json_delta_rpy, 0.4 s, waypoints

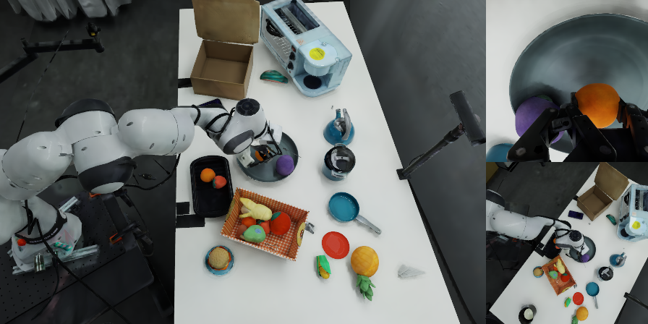R 754 -125 56, 20 -5 -98, 0 100 -5, 48. Camera 364 -575 1122, 26 39 -89, 84 -54 1

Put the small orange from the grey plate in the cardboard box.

{"arm": {"position": {"x": -1.4, "y": 51.2, "z": 125.8}, "rotation": {"roll": 1.4, "pitch": -1.1, "yaw": 4.5}, "grip": 0.09}}
